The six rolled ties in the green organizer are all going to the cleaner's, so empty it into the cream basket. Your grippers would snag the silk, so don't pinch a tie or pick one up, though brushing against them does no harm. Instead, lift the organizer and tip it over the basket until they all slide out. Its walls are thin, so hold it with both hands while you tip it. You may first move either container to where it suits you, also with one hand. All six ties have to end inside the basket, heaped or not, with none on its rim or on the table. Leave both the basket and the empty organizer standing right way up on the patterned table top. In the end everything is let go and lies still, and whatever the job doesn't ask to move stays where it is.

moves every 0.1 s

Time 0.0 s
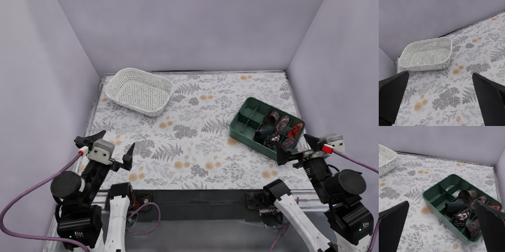C559 R576648333479498598598498521093 L443639329531497595592527471093

R496498503498498496460 L496495512497498498467
R491497507495496492460 L491489525494496496467
R487495510493493488468 L487485538491494494476
R484492512493491486495 L484483547490492493500
R483491512493490485500 L483483548491491493500
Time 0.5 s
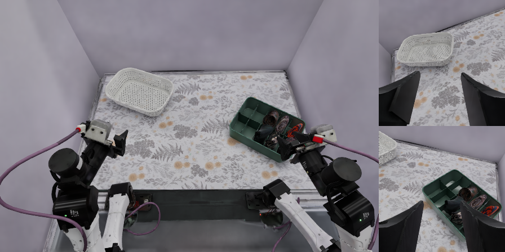C559 R573648336474508596596491527050 L440638340527508596594519472060

R488492506497492489500 L487483531496493495500
R488490507497492489500 L487482529498493495500
R487490509497491488500 L487482531498493495500
R484487512495490487500 L485482539497492495500
R486489511496492489500 L487485534498493496500
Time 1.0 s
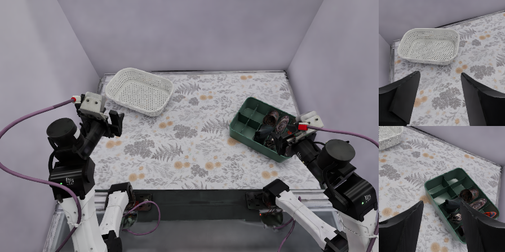C559 R567646340466519592591480537050 L435635353521516597597512477060

R488492513496493489500 L486490536497493496500
R488492513496492489500 L485490534498492496500
R485489515496490488500 L483485538498492496500
R486489512497490491500 L487486531500493497500
R484493516496489490500 L485491533499493497500
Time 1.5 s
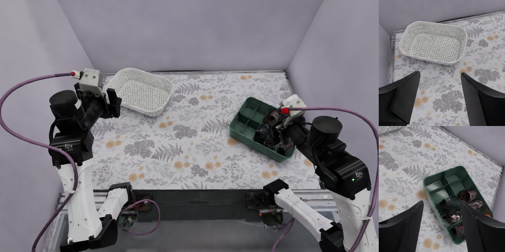C559 R563645347463532587585473546050 L430636367515526595598506483060

R486494518495490489500 L483494533499492497500
R486491523495490488500 L480491538499491496500
R488491519497492491500 L483488530501492497500
R490497523495492490500 L482494532500492497500
R493498525495492490500 L481497531499491497500
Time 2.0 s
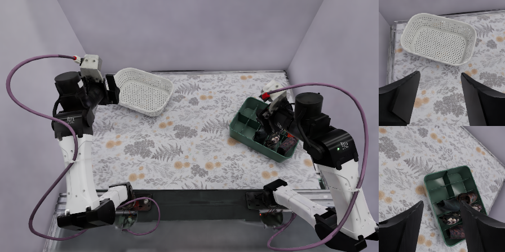C559 R557646356461546580576468556050 L425641381509535593600501490060

R493495532494491490500 L478494535500490497500
R493495526496492492500 L482490528502492498500
R494502528494492493500 L481495529501492498500
R497505528494492493500 L480498528501492498500
R499500533495492494500 L478498534500491498500
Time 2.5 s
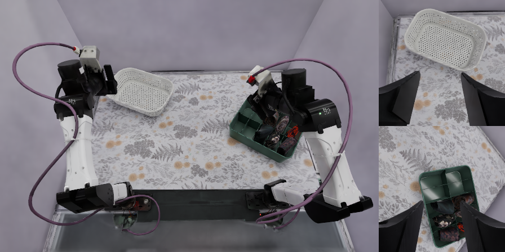C559 R555649370462560571569468565050 L419644392503541591600498498060

R498498527497492495500 L481498528501492498500
R499504527495492496500 L480501528500492498500
R502507527495492496500 L479502528501492498500
R505507533494492497500 L476503533501491498500
R503506526496493497500 L480501528501492499500
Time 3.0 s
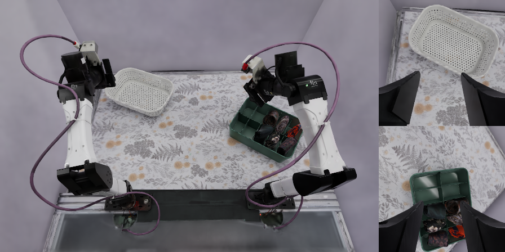C559 R556654384462569562564470571050 L412651404497548588600495506060

R504510525495493498500 L480505527500492499500
R506512524495493499500 L479505526501492499500
R509511530495493500500 L476507529501491498500
R507509525496494500500 L479505524501493499500
R507514523495494500500 L478508525500492499500
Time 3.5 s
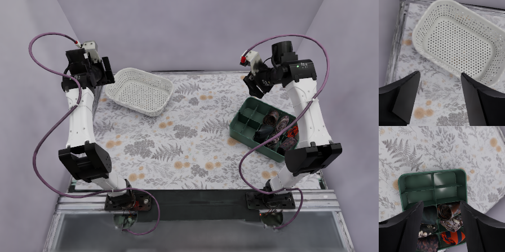C559 R559662396462576553560476576050 L406660413492555583599494513060

R508515521495494501500 L478508525501493499500
R511515525495494502500 L475510528500492499500
R510512520496495502500 L479508523501493499500
R510517519495494502500 L479512522500492499500
R511518517495494503500 L479513521500492499500
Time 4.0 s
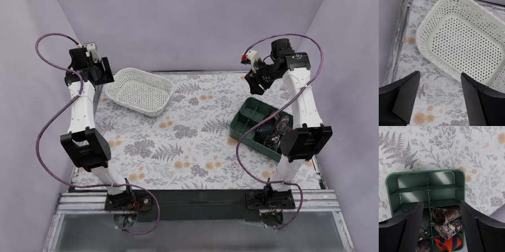C559 R564671406461580545558483580050 L401670421488560579598493520060

R514519522495494504500 L476515525500492499500
R511516517496495504500 L478510521501493499500
R512519515495495504500 L478515520500493499500
R511520512495495504500 L478516519500492500500
R515521516496495505500 L476518522500492500500
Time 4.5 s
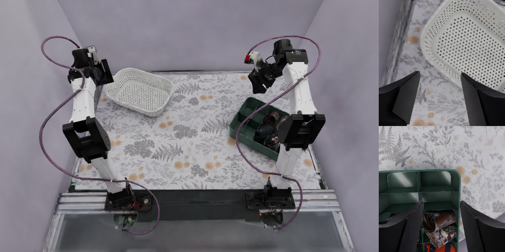C559 R570681414458582538556491582050 L395681427485566574596493526060

R512518512496496505500 L479514518501493500500
R513522511495496506500 L478517517500493500500
R513522510496496506500 L478518516500493500500
R514522511496496507500 L477519518500492500500
R513519508497497506500 L479517516500493500500
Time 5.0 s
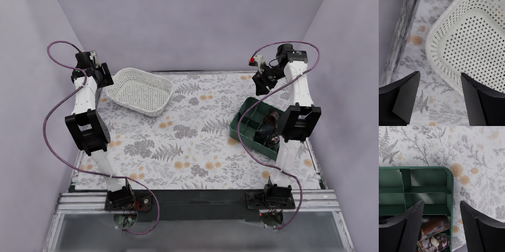C559 R577693420455583532556499583050 L389693432482571568594493532060

R511517506497497506500 L481516513500494500500
R508512503498498505500 L483510511501494500500
R506508503498498505500 L484506510502495500500
R506507503499498505500 L485504510502495500500
R505506503499498505500 L487503509502496501500
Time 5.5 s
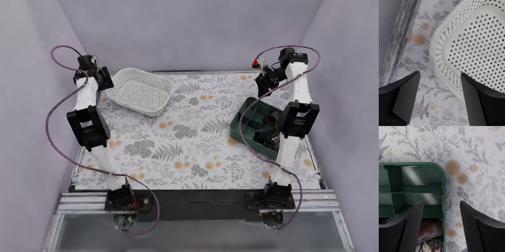C559 R582701423453584528556503583050 L386701435481574564593493536060

R504505500499498505500 L488501508503496501500
R503502500499499505500 L489500507503496501500
R502501500499499504500 L489499507503496501500
R502500500499499504500 L488501506502496500500
R502502500499499504500 L488503506501496500500
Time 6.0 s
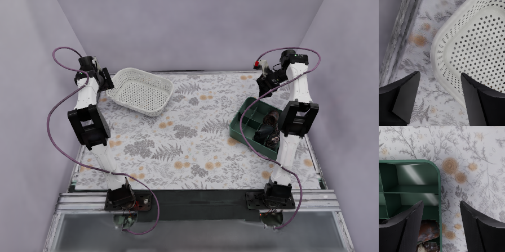C559 R584704424453584527557505582050 L385705436480575563593494537060

R501500498499498504500 L489500506502497500500
R500498498500498504500 L490496504502497501500
R498495497500498504500 L492493503503497501500
R497494497500498504500 L492492503503497501500
R497494497500499504500 L492492503503497501500
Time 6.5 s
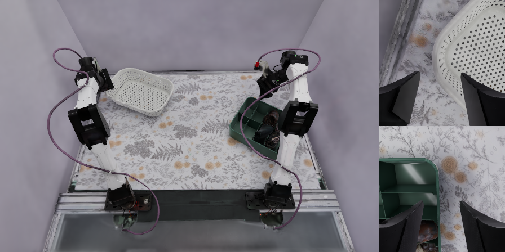C559 R585705424452584527556506582050 L384706436480575563592494538060

R497494497500499504500 L492492503503498501500
R498496497500499503500 L493492503503498501500
R499496498 L494493503503498501500
R499497499 L497495503
L500497502
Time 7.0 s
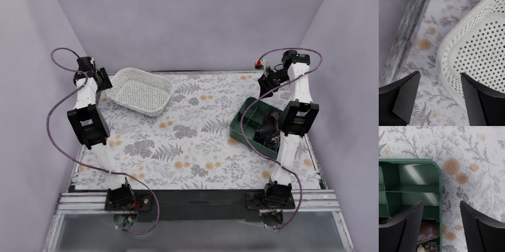C559 R584704424449582526555508583050 L382705437477574564592494540060

L501498501
L501499500
L502499500
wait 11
R497514500 L501512500500502500500
R495526500 L503524500500503500500
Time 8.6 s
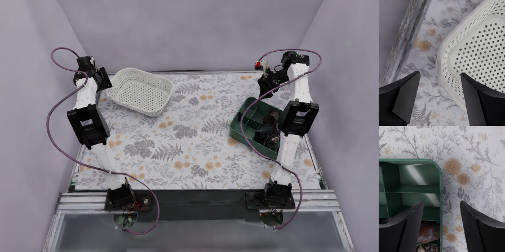C559 R584708423449582524555511583050 L382705437477573564591494540060

R495522500 L503524500499503500500
R496509507506500499500 L503527501499504500500
R496495514511500498500 L501521506501504501500
R494497514510500498500 L501525506501504501500
R494501514509500498500 L502528504499505500500
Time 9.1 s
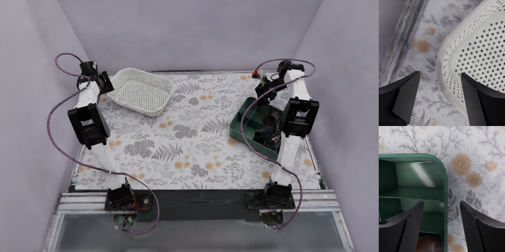C559 R584717421448583522556514582050 L382711437477572565592494540060

R493505515507500499500 L502528504499504500500
R493508515507499499500 L502528505498504500500
R492511515506499499500 L503529504498504499500
R491513515505498498500 L502530503497504499500
R491516515505498498500 L502528502497504499500
